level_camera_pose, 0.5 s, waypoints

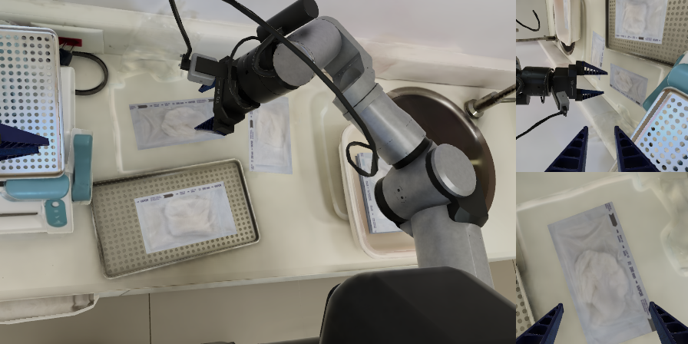R 161 783 374, -45 89 0, 6 3 100, 81. L -86 609 203, 83 51 23, -49 86 -14, 27. Camera 852, 32 90 30, 94 -34 0
R540696344455589500506503600081 L479652301583551523451586486027

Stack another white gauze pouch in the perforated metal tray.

R538709343454589502506501600078 L479652301583551524451586486028
